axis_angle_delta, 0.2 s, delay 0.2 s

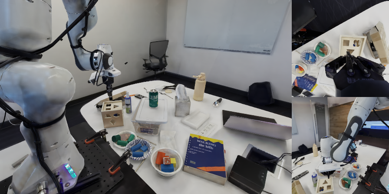R 401 319 215, -2 1 -100, 54 84 0, 0. Camera -20 -459 646, 62 64 -45, 71 -70 -2

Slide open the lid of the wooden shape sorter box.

position: -1.1 0.9 -0.4; rotation: -0.09 -0.35 -0.93 2.9
